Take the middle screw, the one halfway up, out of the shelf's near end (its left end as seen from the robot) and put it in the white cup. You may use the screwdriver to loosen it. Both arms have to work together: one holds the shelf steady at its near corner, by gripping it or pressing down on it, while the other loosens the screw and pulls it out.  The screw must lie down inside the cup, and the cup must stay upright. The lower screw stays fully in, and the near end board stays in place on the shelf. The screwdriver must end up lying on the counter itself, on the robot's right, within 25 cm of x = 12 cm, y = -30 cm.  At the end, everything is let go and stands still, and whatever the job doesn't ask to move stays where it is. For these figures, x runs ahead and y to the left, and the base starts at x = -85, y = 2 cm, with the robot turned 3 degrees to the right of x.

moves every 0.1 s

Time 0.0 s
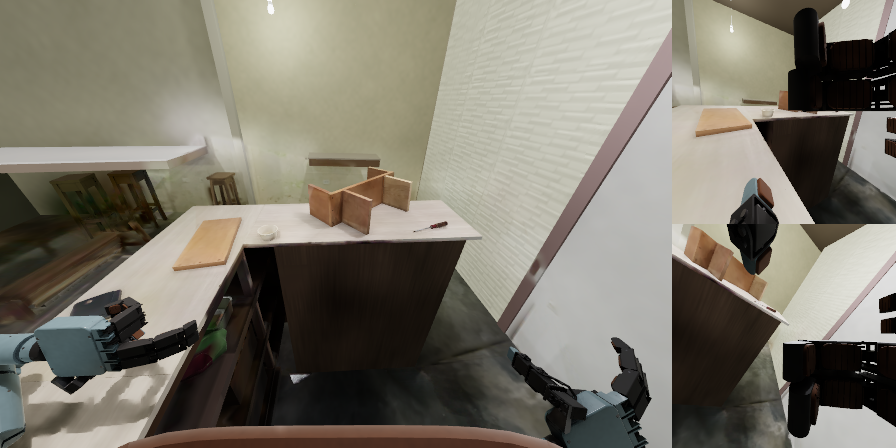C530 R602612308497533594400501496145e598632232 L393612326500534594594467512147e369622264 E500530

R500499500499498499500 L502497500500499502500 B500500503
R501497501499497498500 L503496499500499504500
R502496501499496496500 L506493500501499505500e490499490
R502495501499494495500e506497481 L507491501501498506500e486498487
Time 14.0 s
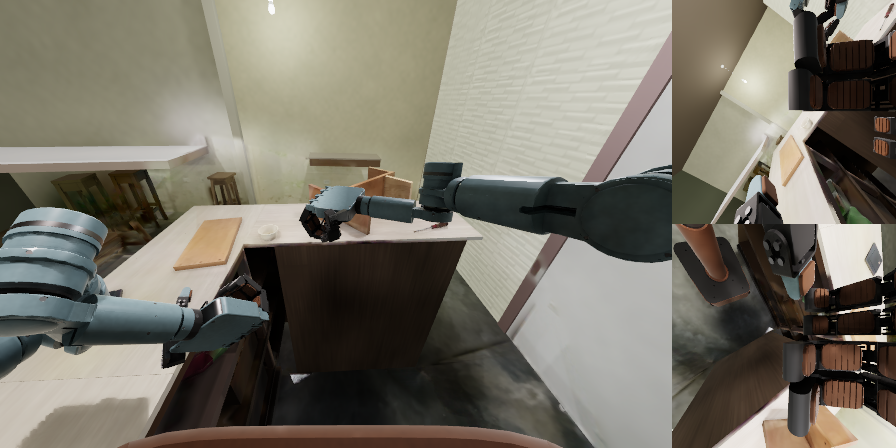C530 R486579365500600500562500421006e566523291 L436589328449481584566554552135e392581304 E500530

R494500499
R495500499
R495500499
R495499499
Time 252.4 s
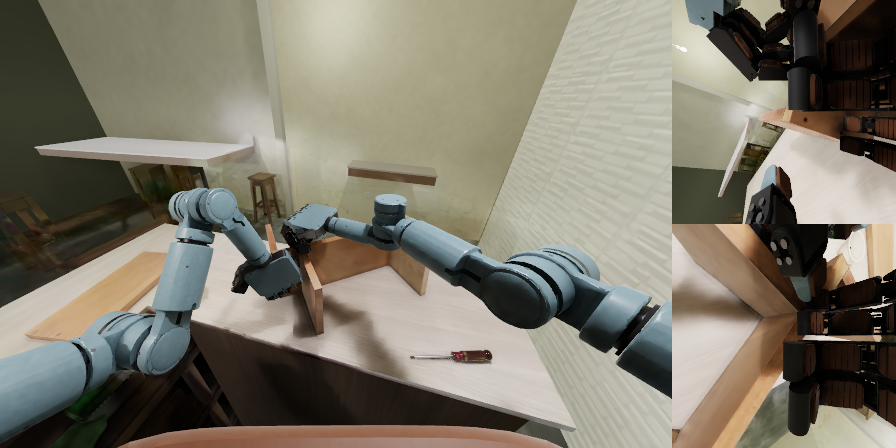C530 R472591379498600500553501416000e558547299 L450598368458503591559577525084e428581302 E500530

R501502500
R501503500
R501503499
R500502499 L500500498
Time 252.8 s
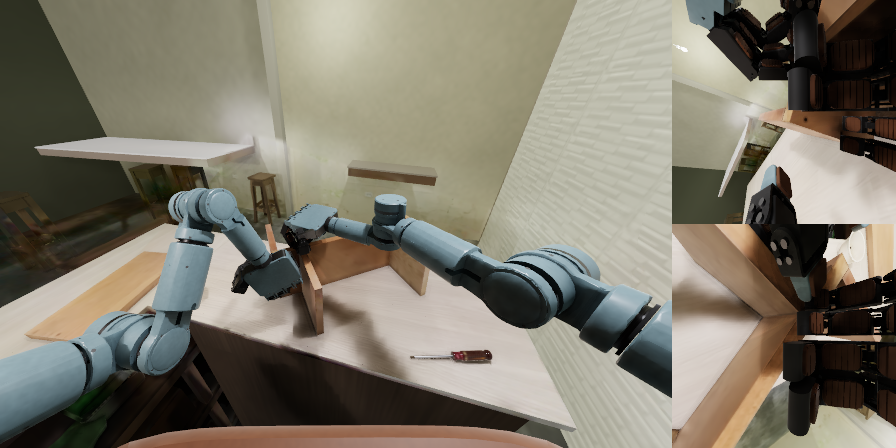C530 R472591379498600501553501415000e558547299 L450598368458503591559576525084e428581302 E500530

L501501496501500498500
R501502500 L501497495505497501511
R501503500 L500493494509495505511
R501503500 L502491494510495505514
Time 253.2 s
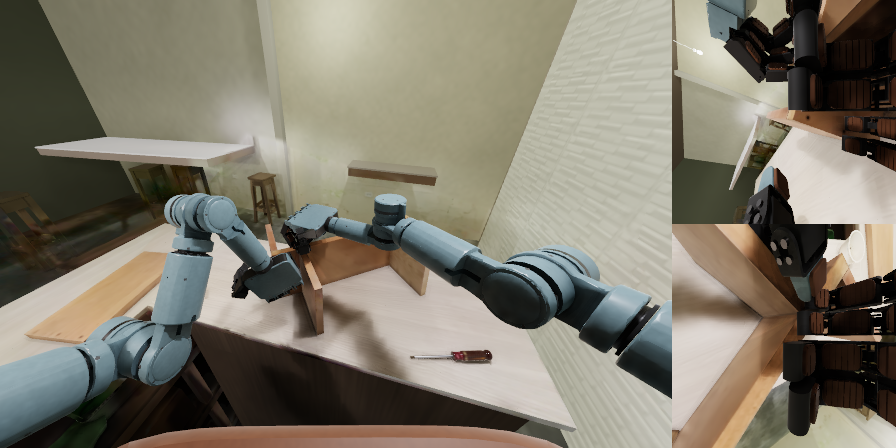C530 R472591379498600500554501416000e558547299 L449596366454493588555576535093e429584300 E500530

R501502500 L502491494509495505511
R500502499 L501491496506497504514
R500502499 L500490498504498503511
R501503500 L500489498503498503514
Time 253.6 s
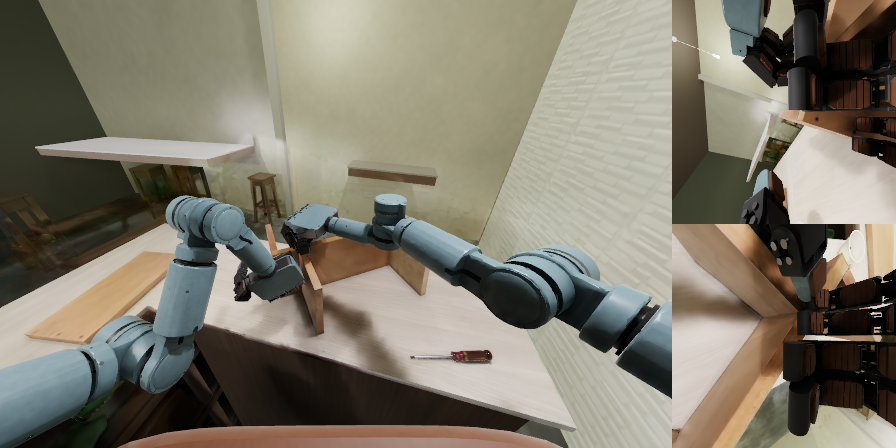C530 R472591379498600500554501416000e558547299 L450592364450483585549575544111e430585299 E500530

R501503500 L500489498502498502511
R501502500 L499488499503498502514
R501502500 L499488500503498503511
R500502499 L501494500
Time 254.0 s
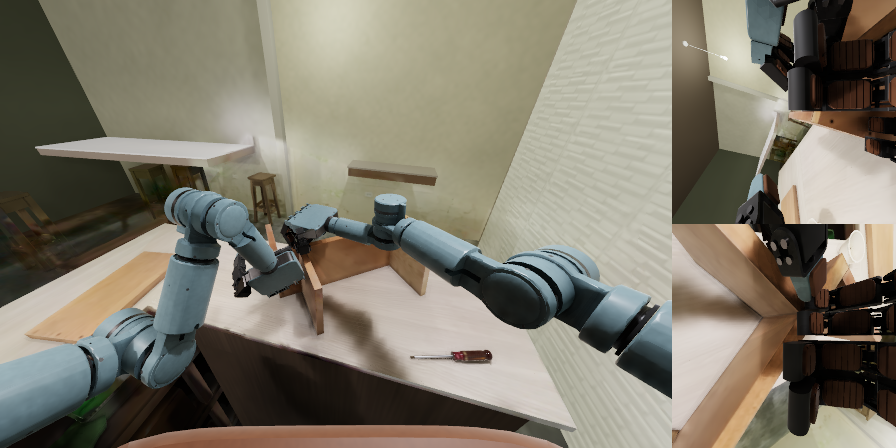C530 R472591379498600500554501416000e558547299 L449587364448478582545575549127e431583299 E500530

R500502499 L501500500500500500496
R501503500 L500502500
R501503500 L500502500499500500500
R501502500 L500502500
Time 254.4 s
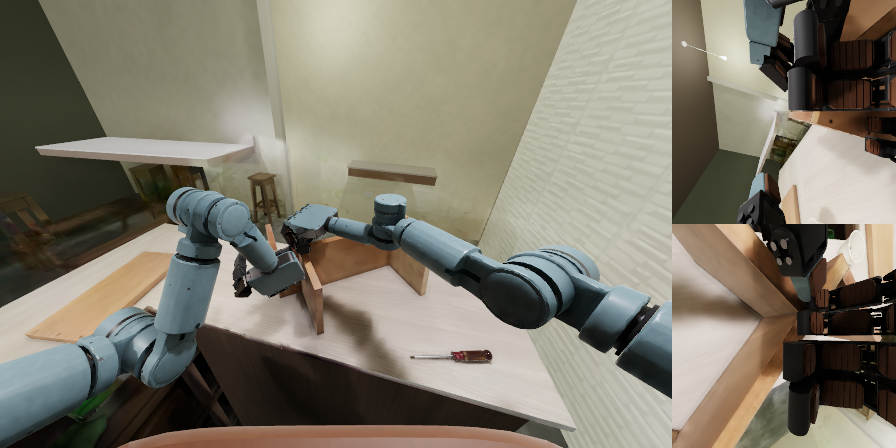C530 R472591379498600500554501416000e558547299 L449588364448478582544576548124e431583299 E500530

R501502499 L501502501499500499500
R501503499 L501503501
R500502500 L500502501499501500500
R500502500 L500502501
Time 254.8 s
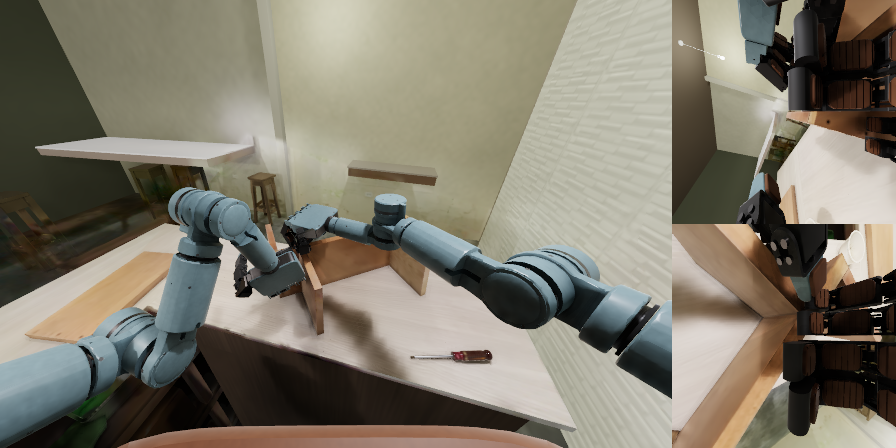C530 R472591379498600500554501416000e558547299 L450589364448480583545576547124e432582299 E500530

R501503500 L500502500499500499500
R501503500
R501502499
R501502499
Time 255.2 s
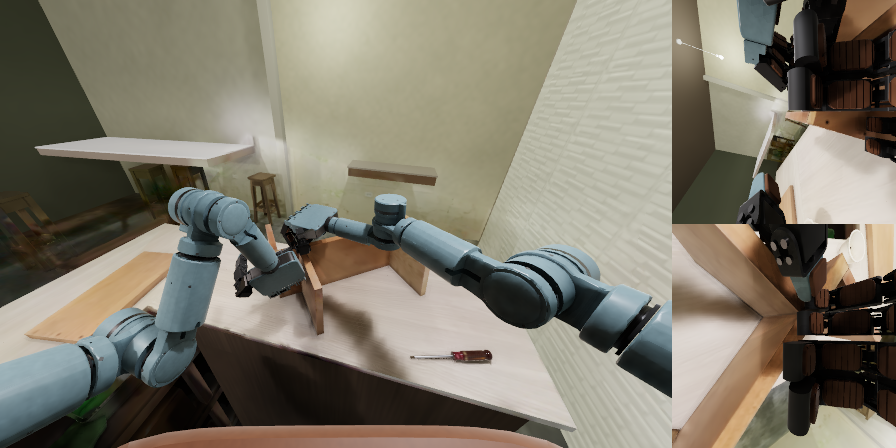C530 R472591379498600501553501416000e558547299 L450589364448481583546576546124e432582299 E500530

R500502499
R500502500
R501503500
R501503500
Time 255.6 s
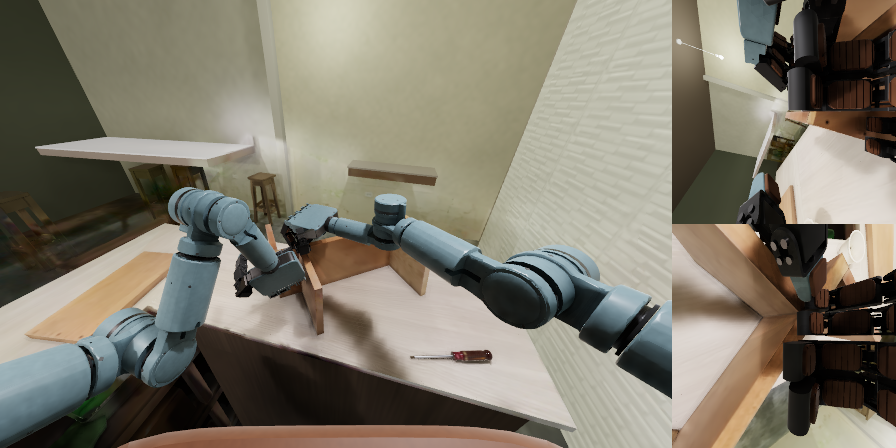C530 R472591379498600501554501416000e558547299 L450589364448481583546576546124e432582299 E500530

R501502500
R500502499 L499500501
R500502499 L498500501
R501503499
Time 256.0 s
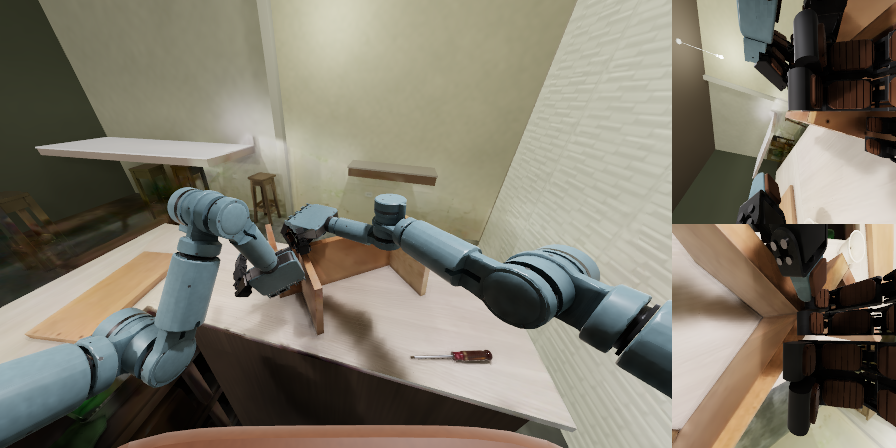C530 R472591379498600501554501416000e558547299 L450589364448481583546576546124e431582299 E500530

R501503500 L499500502
L499500502
R501502500 L499500501
R501502499 L499500502
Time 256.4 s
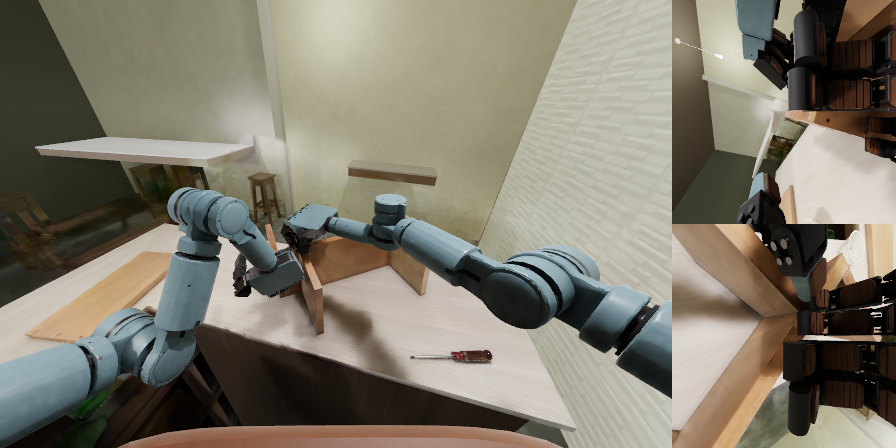C530 R472591379498600500554501416000e558547299 L449589365448481583546576546124e431582299 E500530

R501503500 L499501503
R500503500
R500502499
R501502499
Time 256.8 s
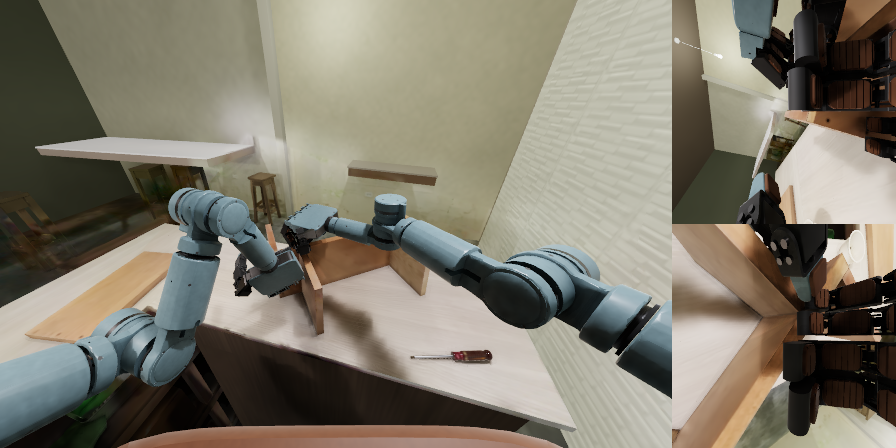C530 R472591379498600501554501416000e558547299 L449590365448481583546576546124e431582299 E500530

R501502500
R500502500
R500503500
R501503500
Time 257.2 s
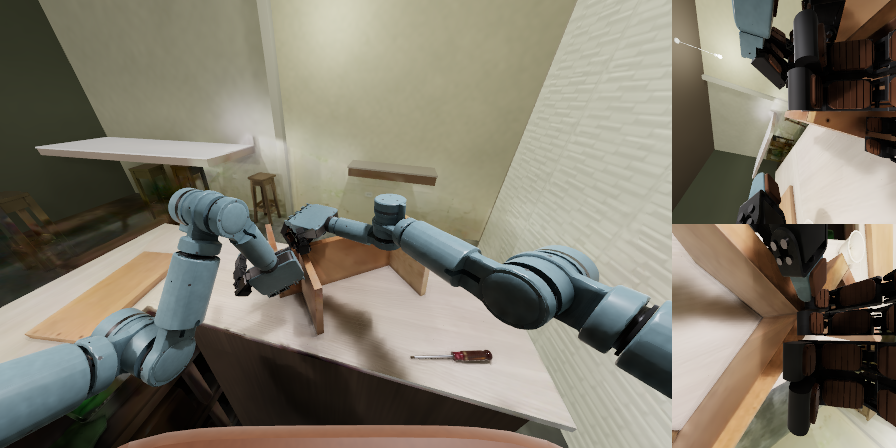C530 R472591379498600500554501416000e558547299 L449590365448481583546576546124e431582300 E500530

R501502499
R501502499
R501503500
R500502500
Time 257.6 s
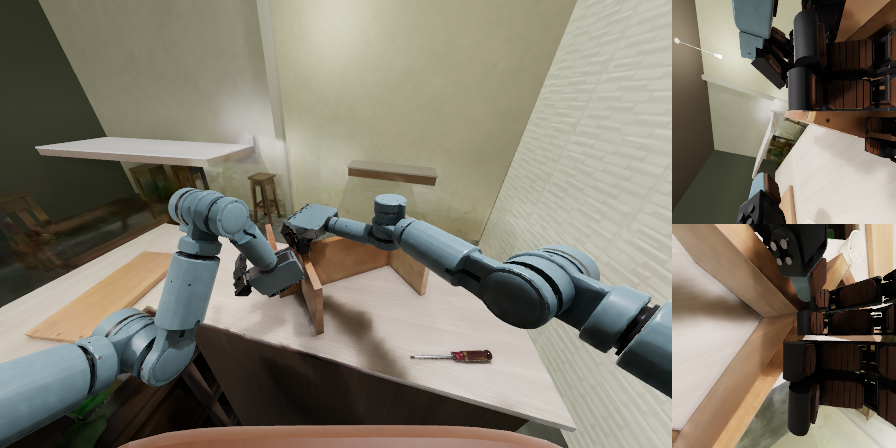C530 R472591379498600500553501416000e558547299 L449590365448481583546576546124e431582300 E500530

R500502500
R501503499
R501503499
R500502499
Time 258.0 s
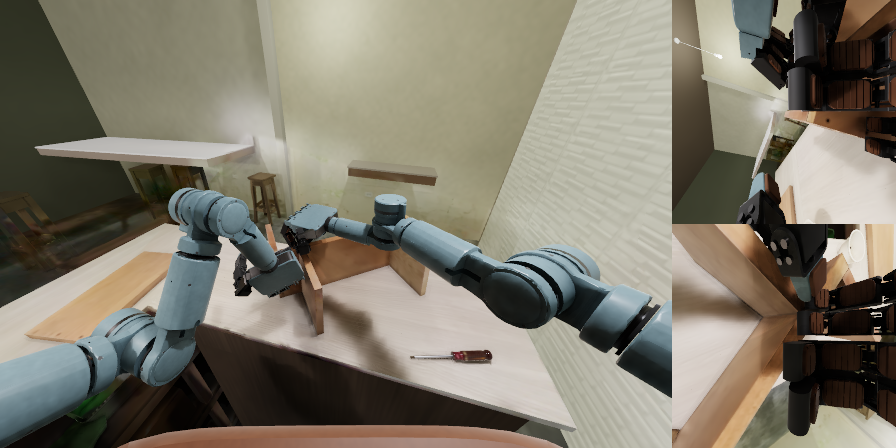C530 R472591379498600501553501415000e558547299 L449590365448481583546576546124e431582300 E500530

R501502500
R501502500
R500502500
R500503499 L500501500
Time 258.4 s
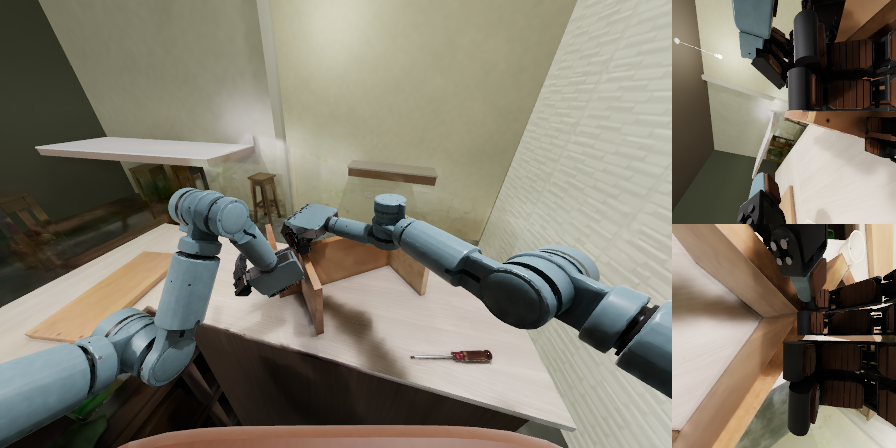C530 R472591379498600500554501416000e558547299 L449590365448481583546576546124e431582300 E500530

R501503499
R501502500 L501502500
R501502500 L501503501
R501502499
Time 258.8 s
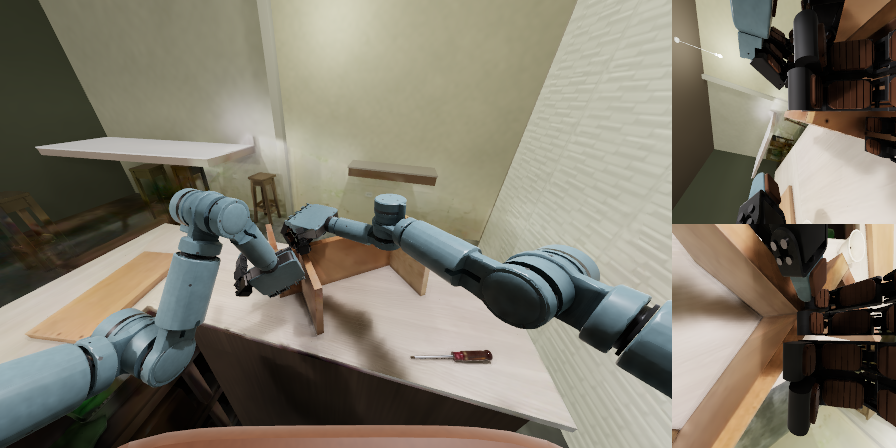C530 R472591379498600501553501415000e558547299 L449590365448481583546576546124e431583299 E500530

R500503499 L500500501500501500500
R500503500 L501500501501502501500
R501502500 L501500501
R501502500 L501500501501502500500
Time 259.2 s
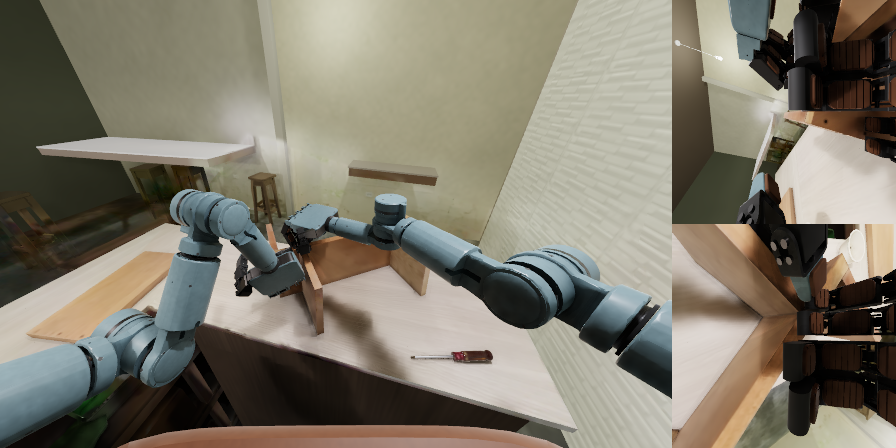C530 R472591380498600501553501415000e558547299 L450590366450481584547576545124e431583299 E500530

R501503499 L501500501501503500500
R500503499 L500500501
R500502500
R501502500
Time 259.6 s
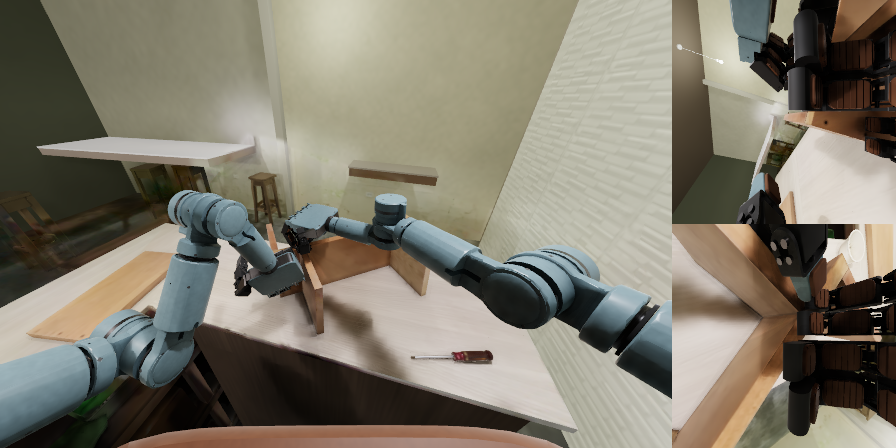C530 R473591380498600500553501415000e558547299 L450590366452480585547576545124e430583299 E500530

R501503499
R501503499
R500502500
R500502500
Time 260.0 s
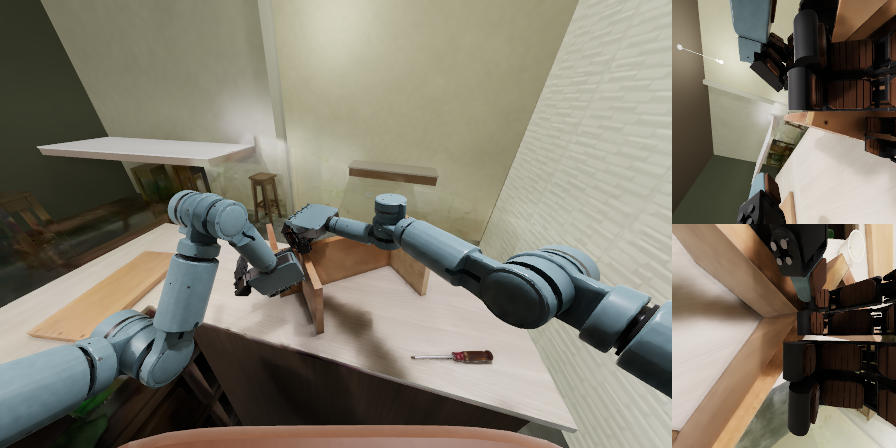C530 R473591380498600500553501415000e558547299 L450590366452480585547576545124e430583299 E500530

R501503499
R501502499
R500502500
R500503500
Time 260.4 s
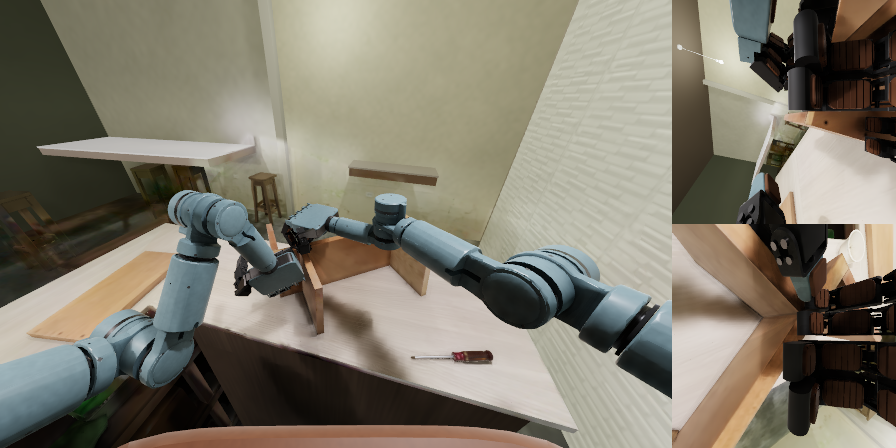C530 R473591380498600500553501415000e558547299 L450590366452480585548576545124e430583299 E500530

R501503499
R501502499
R501502500
R500503500
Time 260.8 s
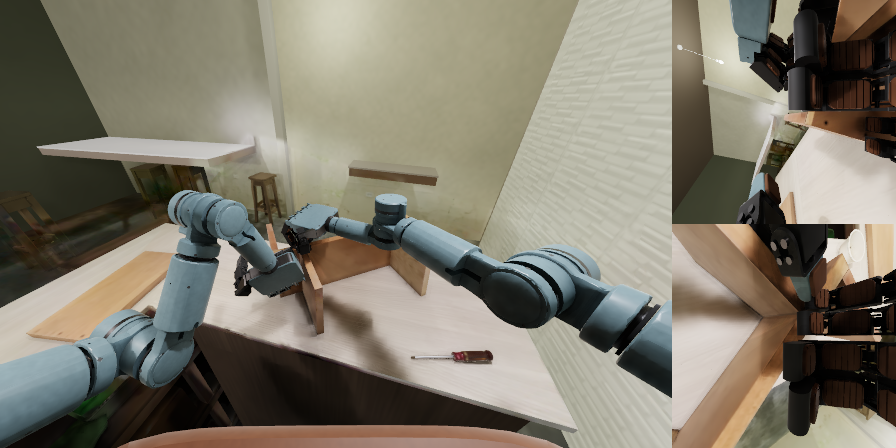C530 R473591380498600500553501415000e558547299 L450590366452480585548576545124e430583299 E500530

R500502499
R501502499
R501502500
R501502500
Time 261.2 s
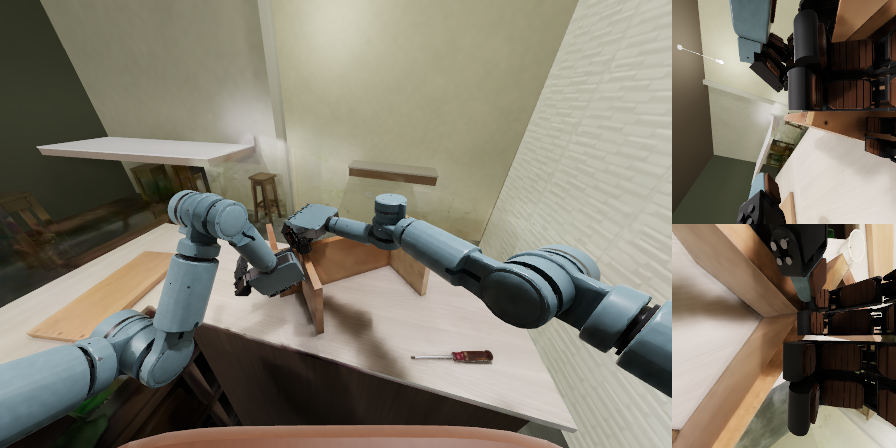C530 R473591380498600500553501415000e558547299 L450590366452480585548576545124e430583299 E500530

R500503499
R500503499
R501502499 L500500500500501500500
R501502500 L499500499
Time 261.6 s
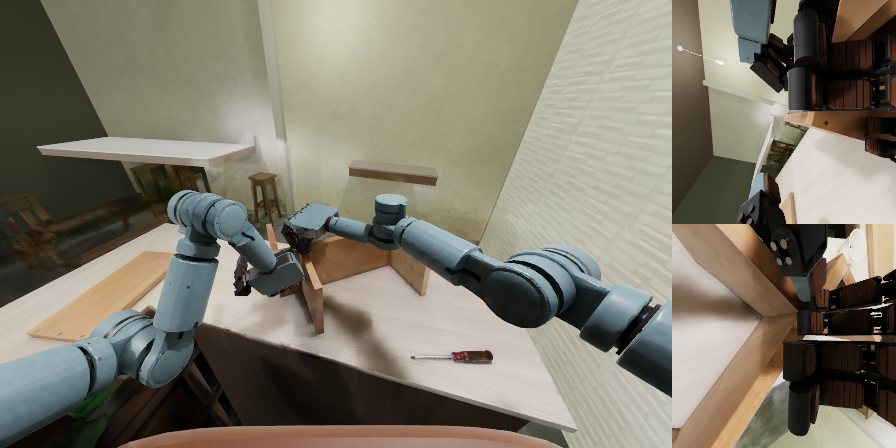C530 R473591380498600501553501415000e558547299 L450590366453480586548576544124e430584300 E500530

R500503500
R500503499 L499501499
R501502499 L498501499
R501502500
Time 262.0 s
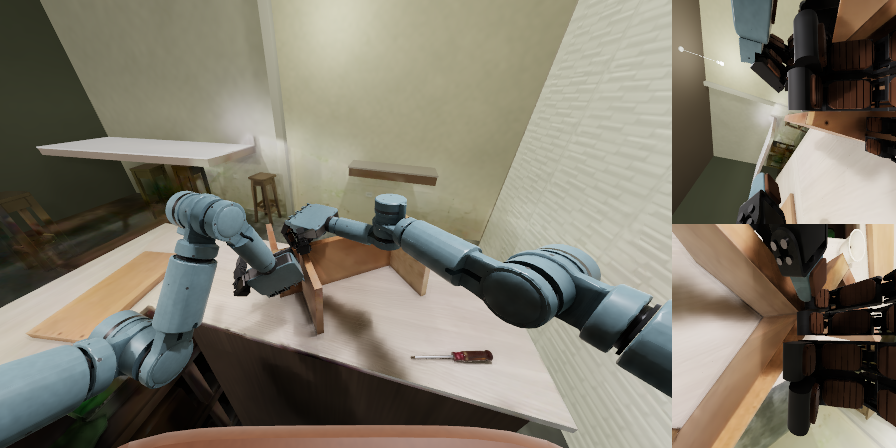C530 R472591380498600501553501415000e558547299 L450590366453479586548576545124e429584299 E500530

R501503500 L498501499
R500503499 L497501499500501500500
R500502499 L498500499
R501502500
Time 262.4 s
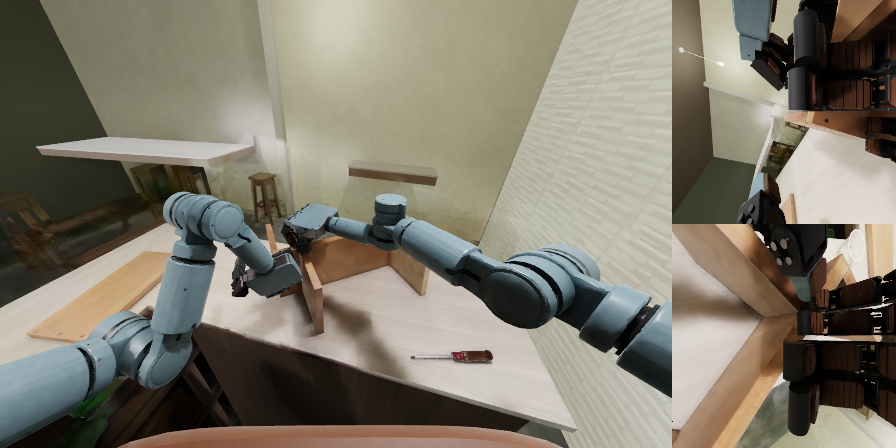C530 R472591380498600500553501415000e558547299 L449590366453479586548576544125e429584300 E500530

R501503500
R501503499
R501502499
R500502500
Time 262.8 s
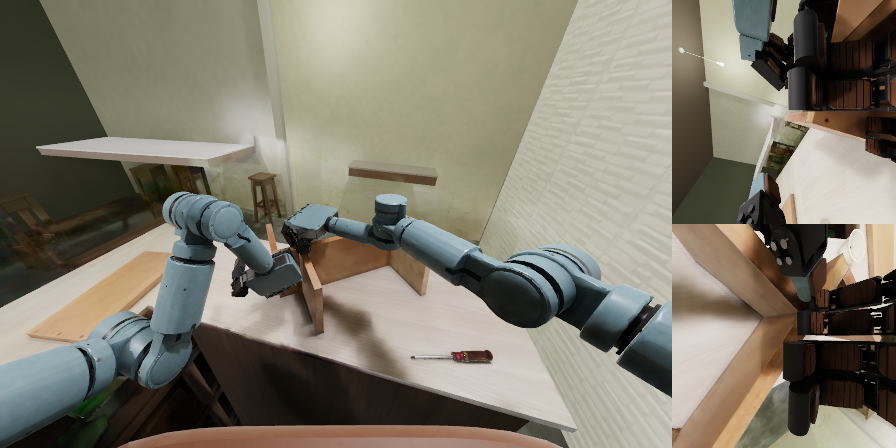C530 R472591379498600501553501415000e558546299 L449590366454479586548576544125e429584300 E500530

R500503500
R501503500
R501502499
R501502499
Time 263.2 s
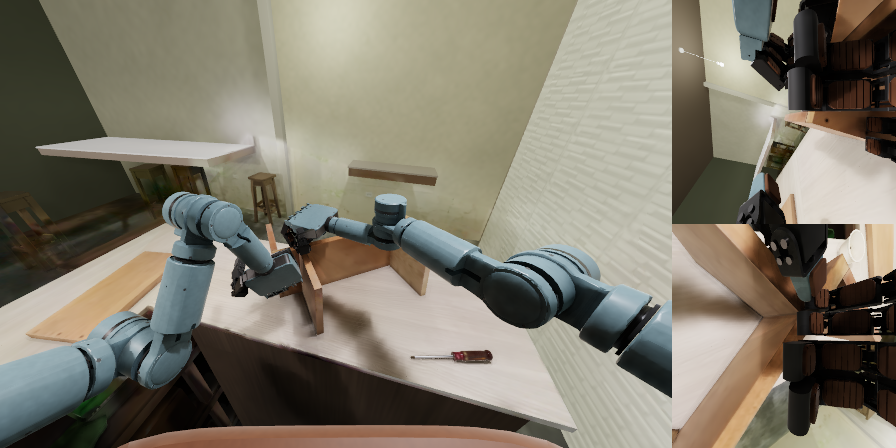C530 R472591379498600501553501415000e558547299 L449590366454479586548576544125e429584300 E500530

R501502500
R500503500
R500503500
R501502499
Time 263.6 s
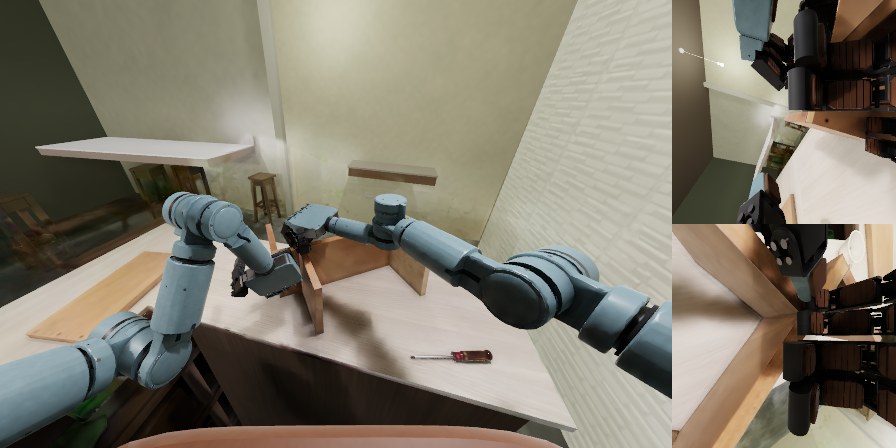C530 R472591379498600501553501415000e558547299 L449590366454479586548576544124e429585300 E500530

R501502499
R501503500
R500502500
R501502500
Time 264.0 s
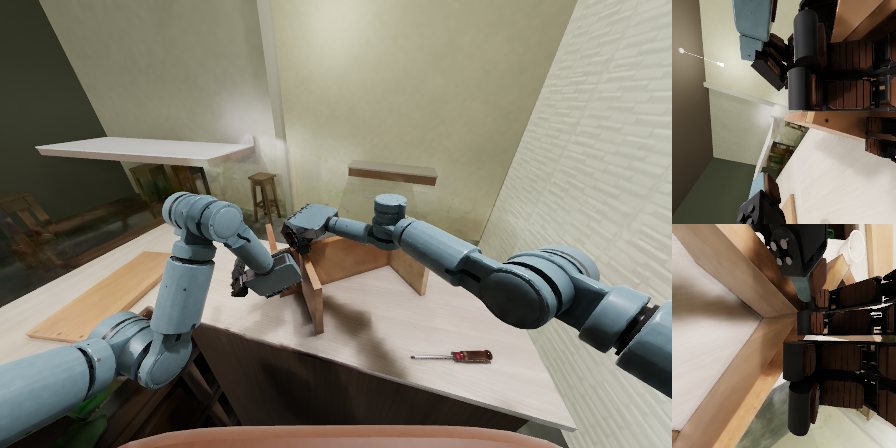C530 R472591379498600500553501415000e558547299 L449590366454479586548576544124e429585300 E500530

R501503499
R500503499
R500502500
R501502500
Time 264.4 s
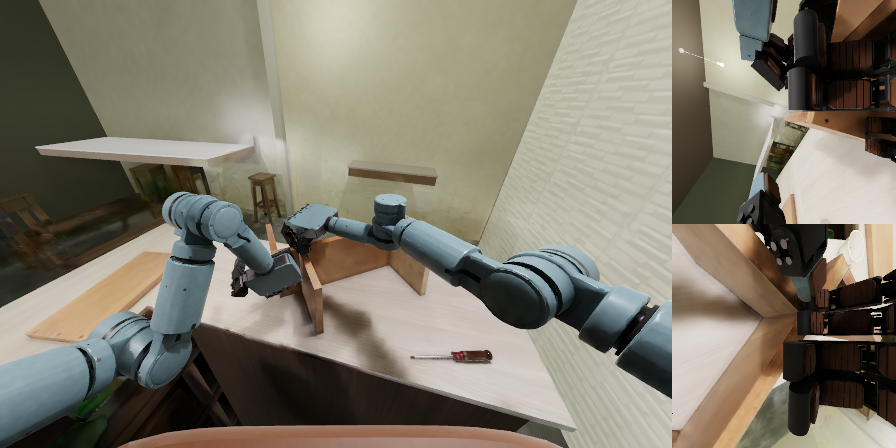C530 R472591379498600500553501415000e558547299 L449590366454479586548576544124e429585300 E500530

R501503500
R501502500
R501502499
R500503499
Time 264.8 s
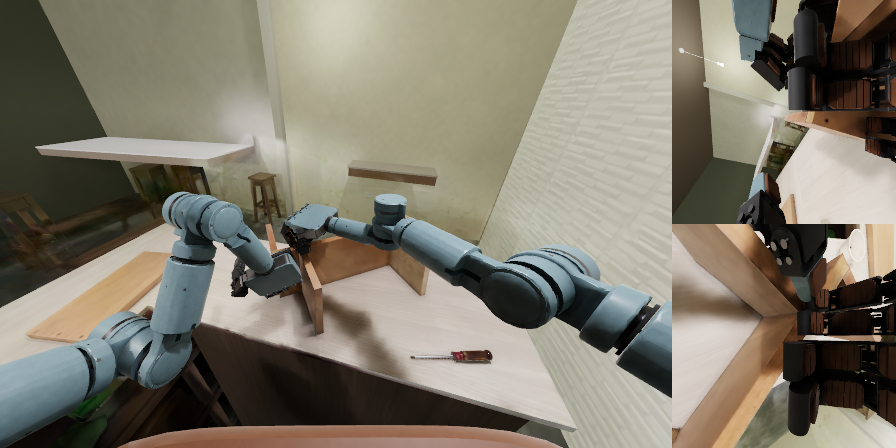C530 R472591379498600501553501415000e558547299 L449590366454479586548576544124e429585300 E500530

R500502499
R501502500
R501503500
R501503499
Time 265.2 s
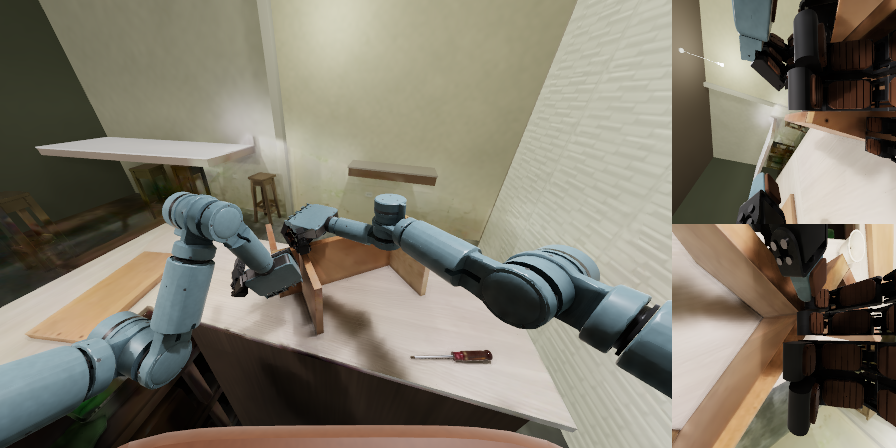C530 R472591379498600501553501415000e558547299 L449590366454479586548576544124e429585300 E500530

R501502500
R500502500
R500503499
R501503499
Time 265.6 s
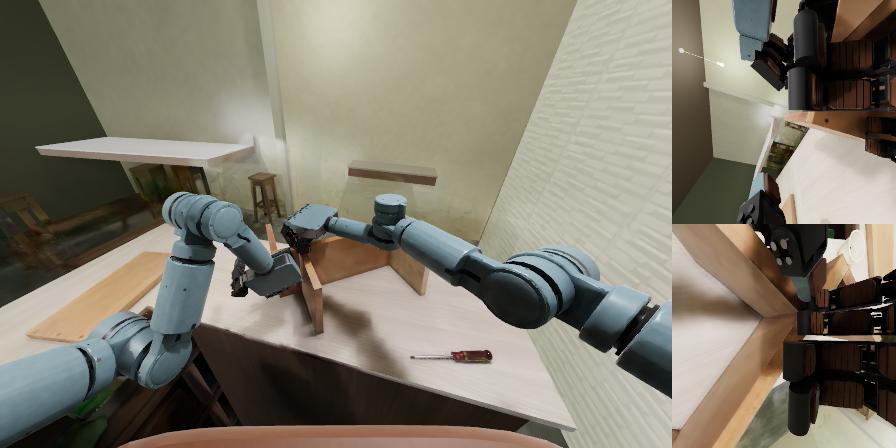C530 R472591379498600501553501415000e558547299 L449590366454479586548576544124e429585300 E500530

R501502500
R501502500
R501502500
R500502500
